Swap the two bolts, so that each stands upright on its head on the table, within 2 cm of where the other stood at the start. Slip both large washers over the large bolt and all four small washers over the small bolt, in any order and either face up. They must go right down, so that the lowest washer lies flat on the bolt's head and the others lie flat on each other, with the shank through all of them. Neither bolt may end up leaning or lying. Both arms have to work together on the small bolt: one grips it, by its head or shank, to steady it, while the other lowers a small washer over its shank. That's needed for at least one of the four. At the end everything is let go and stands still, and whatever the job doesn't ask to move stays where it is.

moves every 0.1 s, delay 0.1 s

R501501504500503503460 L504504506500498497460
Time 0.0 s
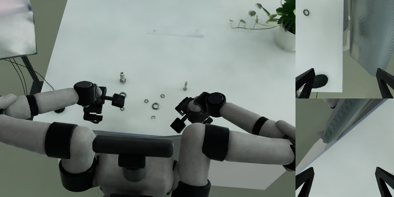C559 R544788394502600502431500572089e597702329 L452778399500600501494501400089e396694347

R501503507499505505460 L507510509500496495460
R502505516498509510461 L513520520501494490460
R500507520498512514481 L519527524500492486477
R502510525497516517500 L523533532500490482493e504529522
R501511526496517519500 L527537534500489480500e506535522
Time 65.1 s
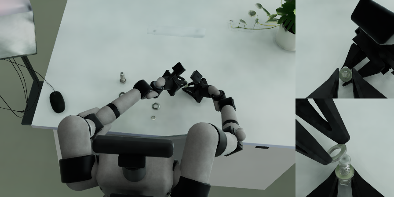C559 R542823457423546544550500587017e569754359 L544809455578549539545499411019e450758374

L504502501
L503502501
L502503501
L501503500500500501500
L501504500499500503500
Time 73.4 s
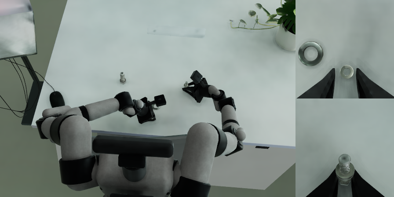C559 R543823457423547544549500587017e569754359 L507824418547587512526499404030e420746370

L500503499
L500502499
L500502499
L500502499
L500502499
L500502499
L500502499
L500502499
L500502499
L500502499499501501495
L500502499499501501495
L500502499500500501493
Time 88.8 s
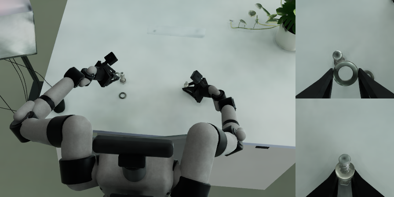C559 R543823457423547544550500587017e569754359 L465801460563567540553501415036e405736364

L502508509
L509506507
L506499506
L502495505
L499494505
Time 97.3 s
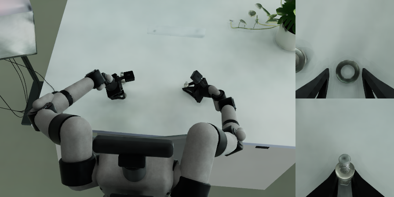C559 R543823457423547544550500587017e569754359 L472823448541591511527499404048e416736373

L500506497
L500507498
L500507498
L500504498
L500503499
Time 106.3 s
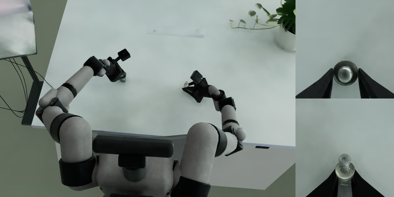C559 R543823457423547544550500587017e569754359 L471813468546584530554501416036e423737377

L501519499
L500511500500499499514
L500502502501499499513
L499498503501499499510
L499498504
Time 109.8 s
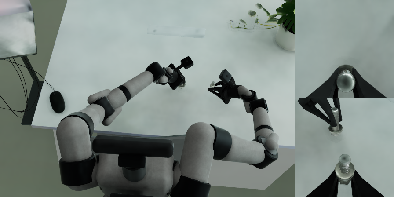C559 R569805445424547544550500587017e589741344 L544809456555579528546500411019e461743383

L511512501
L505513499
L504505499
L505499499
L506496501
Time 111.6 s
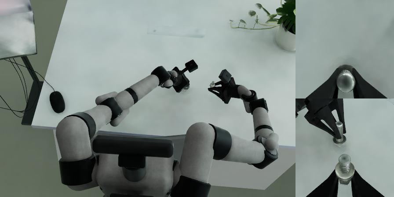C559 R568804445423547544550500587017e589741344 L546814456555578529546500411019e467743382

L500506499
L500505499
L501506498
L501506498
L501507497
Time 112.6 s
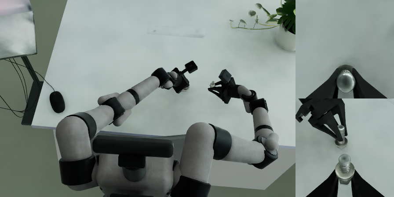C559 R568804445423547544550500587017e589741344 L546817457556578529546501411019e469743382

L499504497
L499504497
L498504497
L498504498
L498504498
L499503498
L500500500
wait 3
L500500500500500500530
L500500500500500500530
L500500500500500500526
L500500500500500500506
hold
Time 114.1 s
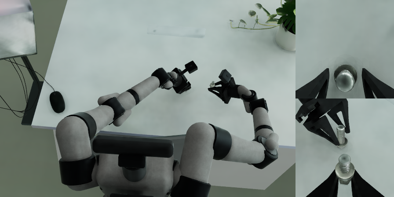C559 R568804445423547544550500587017e589741344 L546817457556578529546501411048e467743382

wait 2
L494493497
L488487494
R492496502500501500490 L473481493
R484492503500502500490 L459481491501500503500
R468495506500503500490 L443486490500502505500
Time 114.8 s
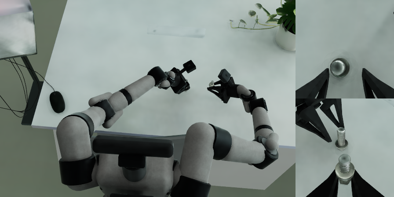C559 R564803446423546545550500587017e589741344 L540809452557577527545499411048e455744381

R459498510500503499490 L436488490500504506500
R446499513500503499490 L429490489499504508500
R437498516 L428490487498505508500
R434498516500501499490 L429488486498505507500
R435498516500502499490 L428487487499505507500
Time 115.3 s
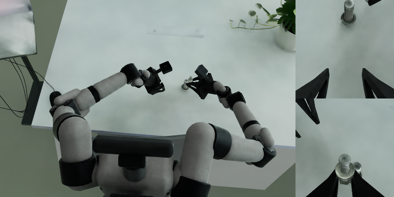C559 R538802452425546548554500584017e585743347 L509802445551583521537501407048e427737377

R435498516 L429487485498505507500
R433498516501502500490 L430486485498505507500
R433498517 L432484486499505506500
R432498516501501499490 L432484485499505506500
R433498517500502499490 L434486485499505506500
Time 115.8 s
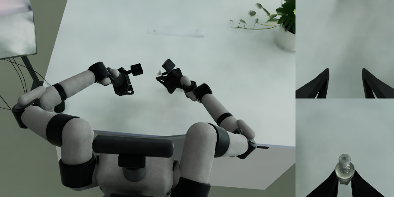C559 R508802459427546550556500583017e574749356 L480797438545588513528500404048e407722369

R434499516 L437487487499505506500
R435502515501502499490 L448488489499504506500
R438504514 L457490490500503505500
R450517510500502499490 L472492492500503503500
R461528508 L480495494
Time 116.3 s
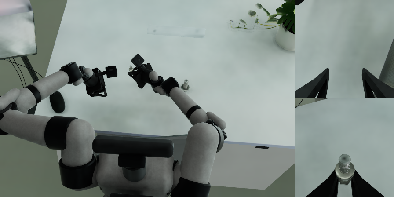C559 R475805466429547552559500581017e552755367 L453791432538592508522500402048e397709358

R476533505501502500490 L490497497
R486534501 L496499498
R493526499 L500499498
R495518498 L500499498
R496506499 L500499498
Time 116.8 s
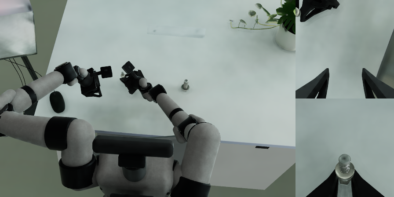C559 R469820468430547554561500579017e538757370 L450791431537592508522500402048e396707356

R496501500
hold
hold
hold
hold
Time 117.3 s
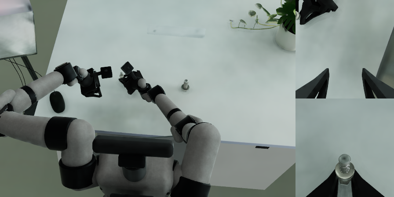C559 R468820468430546554561500579017e536757370 L450790431537593508521500402048e396706355

hold
hold
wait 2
R500502499
R500504499
R500505500
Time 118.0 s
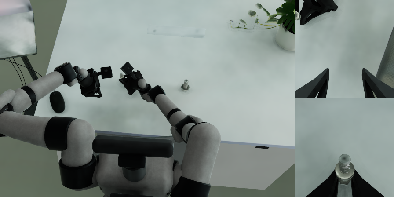C559 R468820468430547554560499580017e535757370 L450790431537593508521500402048e396706355

R500504500
R499504499
R499504499
R500505499
R500505500
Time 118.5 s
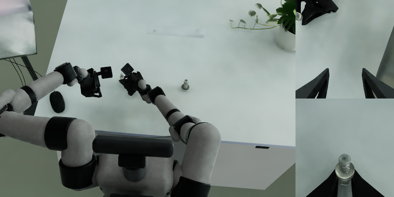C559 R469823468430547554560499580017e534756371 L450790431537593508521500402048e396706355

R499504500
R499503499
R499503499
R501503499
R501503499
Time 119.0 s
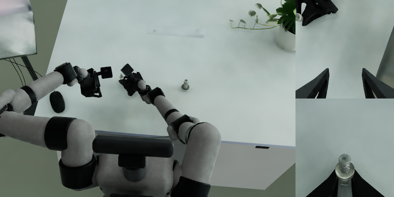C559 R468823468430546554560499580017e532756371 L450790431537593508521500402048e396706355

R501503499
R501503498
R501503498
R501502499
R501502499
hold
R501501500499501500520
R501501499499500500520
R501502499499500499517
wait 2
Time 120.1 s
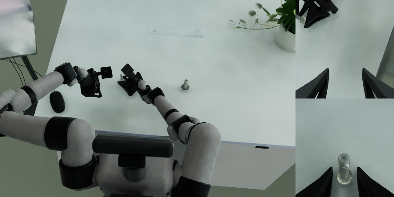C559 R468823468430546554561499580035e534757370 L450790431537593508521500402048e396706355

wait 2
R506496495
R512491491
R525480489
R532470488
R526467490
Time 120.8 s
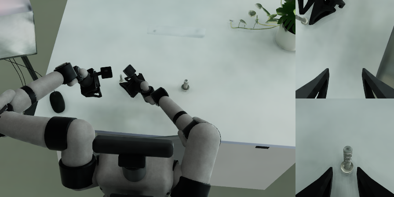C559 R473817461429547552559501580035e545758367 L450790431537593508521500402048e396706355

R520464498
R511470501
R506476501
R504488501
R503494503
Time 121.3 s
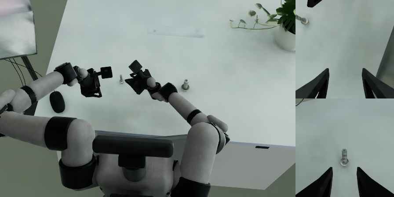C559 R478806459429547553560500580035e557756364 L450790431537593508521500402048e396706355

R501495503
R500495503
R500495503
R500495503
R500496503
R500497502
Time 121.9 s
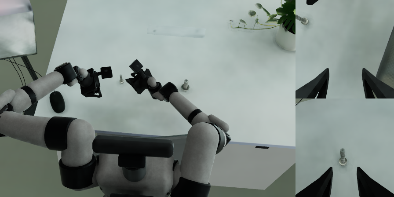C559 R479805460430547553560500580035e558755364 L450790431537593508521500402048e396706355

R500498501
hold
hold
hold
hold
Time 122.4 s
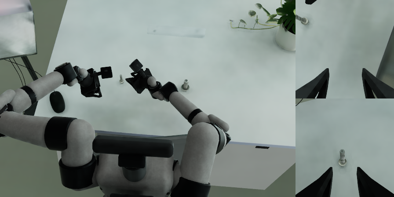C559 R479805460430547554560499580035e558755364 L450790431537593508521500402048e396706355

hold
hold
hold
hold
hold
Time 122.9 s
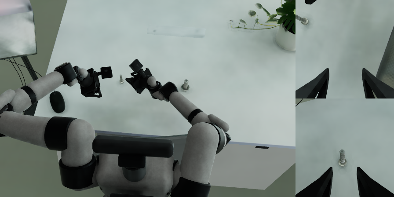C559 R479805460430547554560499580035e558755364 L450790431537593508521500402048e396706355

hold
hold
hold
hold
hold
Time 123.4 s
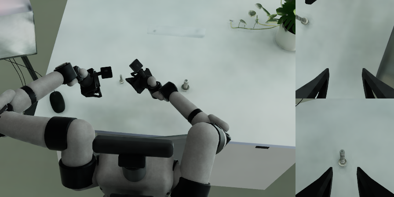C559 R479805460430547554560499580035e558755364 L450790431537593508521500402048e396706355

done
